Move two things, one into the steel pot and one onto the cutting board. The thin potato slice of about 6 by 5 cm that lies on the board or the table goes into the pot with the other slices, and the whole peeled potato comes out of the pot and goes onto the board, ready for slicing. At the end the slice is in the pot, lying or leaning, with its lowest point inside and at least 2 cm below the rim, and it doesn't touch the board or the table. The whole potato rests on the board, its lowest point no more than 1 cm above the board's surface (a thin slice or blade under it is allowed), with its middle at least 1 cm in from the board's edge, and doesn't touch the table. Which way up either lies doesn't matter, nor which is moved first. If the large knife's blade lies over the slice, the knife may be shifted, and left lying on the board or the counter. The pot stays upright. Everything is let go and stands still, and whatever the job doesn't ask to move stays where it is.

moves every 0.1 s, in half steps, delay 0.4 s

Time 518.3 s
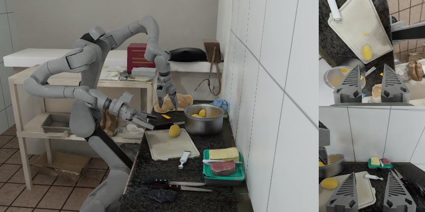C520 R494661629592536488488498401119e336618669 L513666696511594532407498536089e478539729

hold
hold
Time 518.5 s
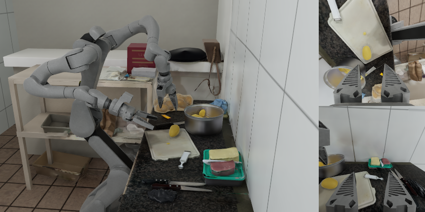C520 R494661629592536488488498401119e336618669 L513666696511594532407498536089e478539729

hold
hold
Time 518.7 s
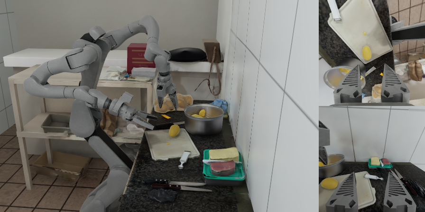C520 R494661629592536488488498401119e336618669 L513665696511594532407498536089e478539729

hold
hold
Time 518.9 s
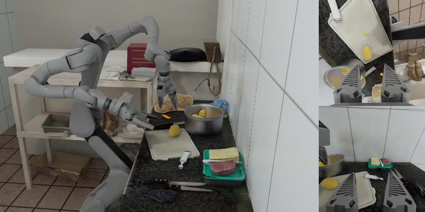C520 R494661629592536488488498401119e336618669 L513665696511594532407498536089e478539729

hold
hold
